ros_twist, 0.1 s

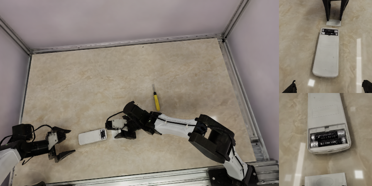R 234 95 18, -13 77 -62, 99 5 -14, 34. L 207 296 64, 21 -80 -56, -96 -27 2, 85. Camera 53 -12 896, 39 -2 -92, -9 -100 -2

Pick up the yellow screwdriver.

right_twist: {linear: {x: 0.019, y: -0.114, z: -0.017}, angular: {x: -0.03, y: 0.16, z: -0.62}}
right_gripper: {position: 0.034}
left_twist: {linear: {x: 0.027, y: -0.071, z: -0.074}, angular: {x: 0.01, y: 0.01, z: -0.05}}
left_gripper: {position: 0.085}
